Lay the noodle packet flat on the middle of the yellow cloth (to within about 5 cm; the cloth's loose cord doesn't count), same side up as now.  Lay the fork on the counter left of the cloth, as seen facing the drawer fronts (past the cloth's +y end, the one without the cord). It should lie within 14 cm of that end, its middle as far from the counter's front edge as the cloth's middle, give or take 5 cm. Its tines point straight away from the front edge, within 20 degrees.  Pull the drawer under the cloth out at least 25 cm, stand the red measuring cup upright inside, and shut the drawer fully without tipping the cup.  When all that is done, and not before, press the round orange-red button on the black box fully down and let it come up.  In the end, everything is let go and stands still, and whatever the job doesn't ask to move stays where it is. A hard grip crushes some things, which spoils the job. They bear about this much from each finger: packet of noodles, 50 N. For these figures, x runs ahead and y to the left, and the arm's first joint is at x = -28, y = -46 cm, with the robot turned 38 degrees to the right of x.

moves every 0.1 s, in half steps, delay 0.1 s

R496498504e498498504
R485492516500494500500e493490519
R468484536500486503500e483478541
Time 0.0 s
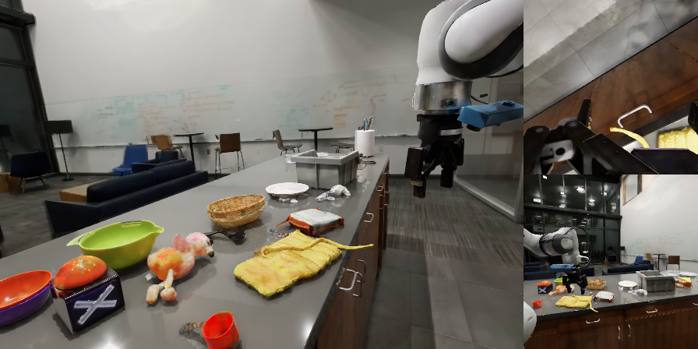C513 R585548378503600506411505456085e639453272

R445476562500474506500e470466572
R425472590498466507500e455456604
R404474615497458508500e441452635
R387480638495454510500e427452666
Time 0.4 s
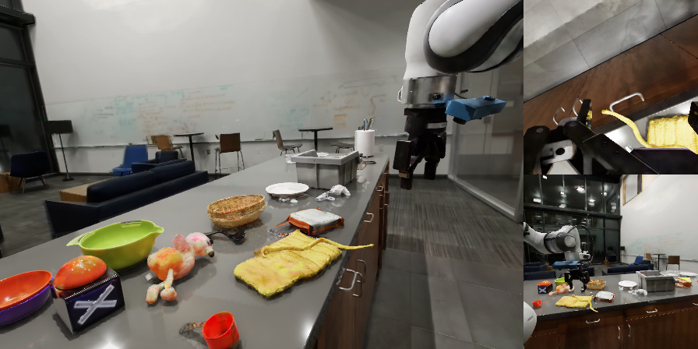C513 R579544386501600508416505446085e636450279

R371494656495448510500e416462689
R361510671495446512500e406476708
R354530685495444512500e399498720
R352552692498442513500e394520724
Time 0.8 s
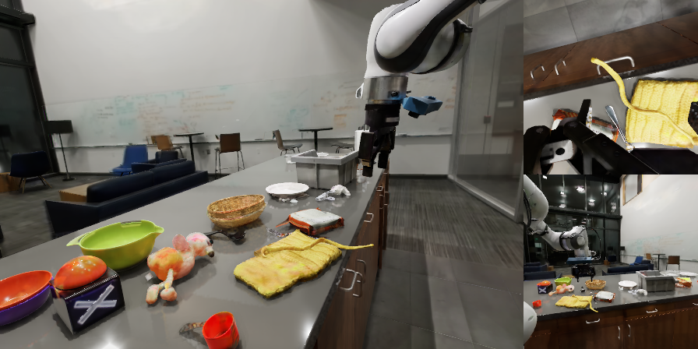C513 R563541406495599509432503427085e626445301

R355572695499442511500e393544723
R359590691501444510500e392568713
R368604683504446510500e396588699
R376614671504448510500e404604681
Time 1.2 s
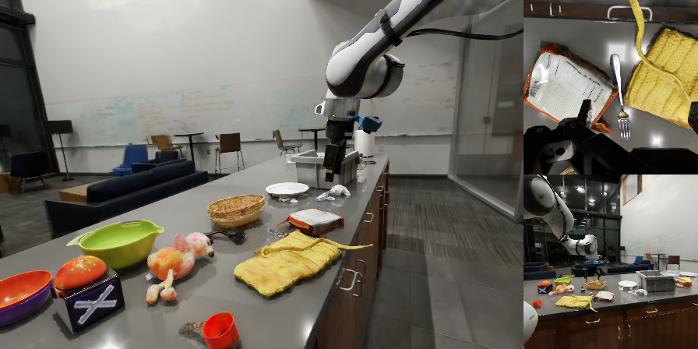C513 R545551432489599507455502410085e612449329

R388618655506452510500e412614660
R401616638508456509500e422618638
R416608620507462507500e432614613
R430594599508468506500e443604590
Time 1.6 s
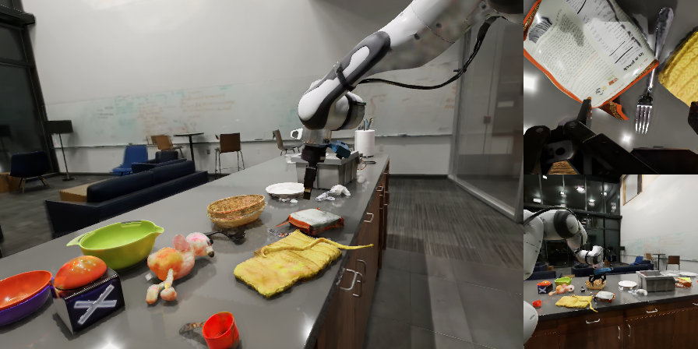C513 R531569452485599507478503403085e601463352

R444574579507474505500e458586567
R458546556505482506500e470562545
R474520537504488504500e482536524
R483502523504494504500
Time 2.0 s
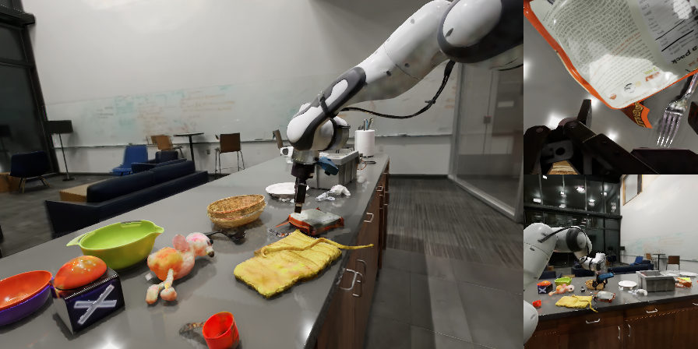C513 R524582461483598507489505401085e595475362

R488492513502496506500
R491490508
R493492507
R494494505
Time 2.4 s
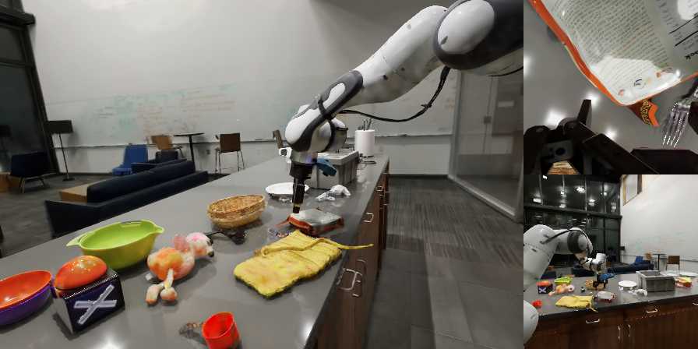C513 R523582463482598507491506401085e594476363

R496496504
hold
hold
hold
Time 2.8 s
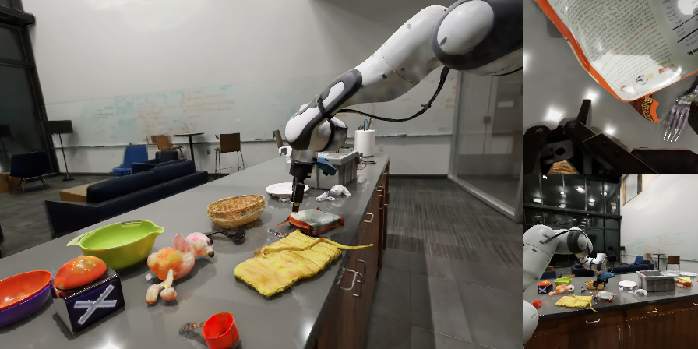C513 R522581464480598507492506401085e594477363

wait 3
R475512498
R448520498500498500500
R448538498
R460554500
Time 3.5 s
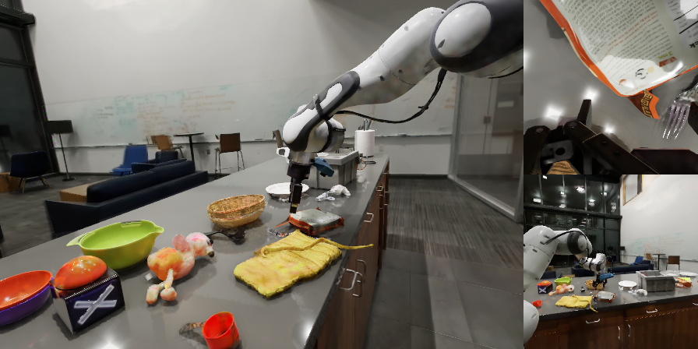C513 R519582463480598507493506400085e592478363

R483556505
R497552508
R502542509
R501534507
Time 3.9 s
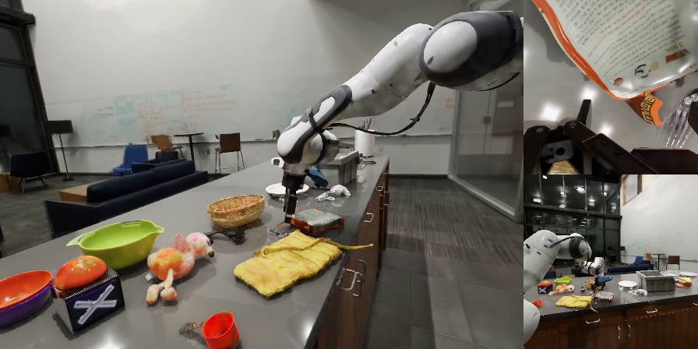C513 R515591462480598507494506400085e590483365

R526520517499516499500
R551510527499530499500
R574502536497542500500
R586498536497546500500
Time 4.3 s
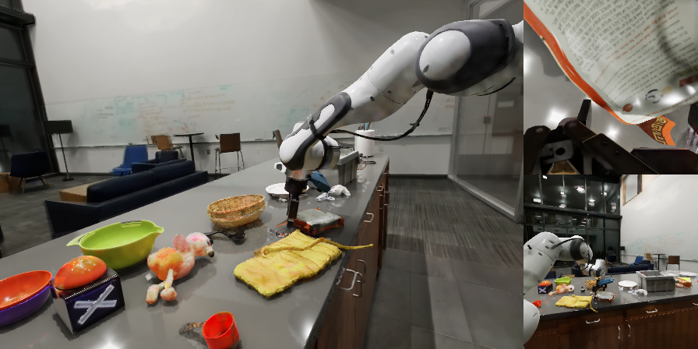C513 R519594465481598509487506401085e589485367

R586496528496550501500
R581496519496552501500
R577494509496554501500
R575492503494554502500
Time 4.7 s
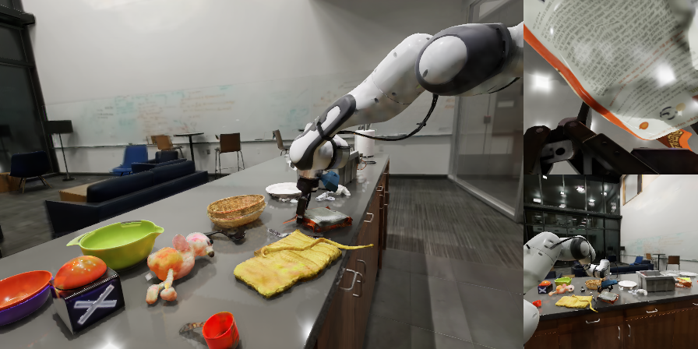C513 R531595473483598512464506407085e591484368

R574490496494556502500
R576488492494556502500
R555488484496540501500
R550488478496538501500
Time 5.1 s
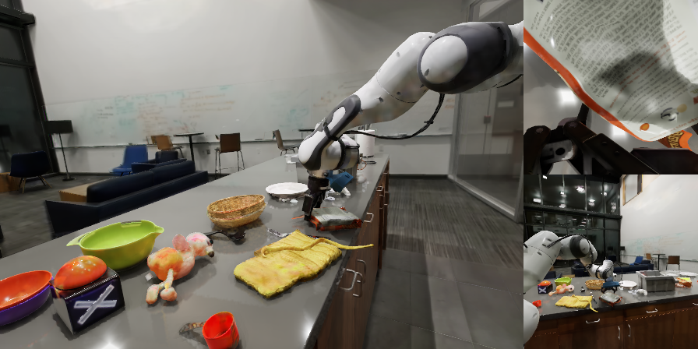C513 R541595477486598515442504419085e593483367

R543490476496536501500
R543490476496534501500
R533490474496526501500
R530490474496522501500
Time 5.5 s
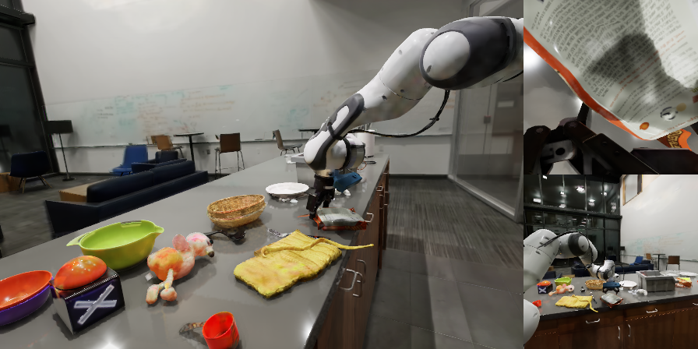C513 R547595477488598517430503429085e593481366

R527490473496522501500
R526492475496522501500
R526492475497520500500
R526492475497520500500
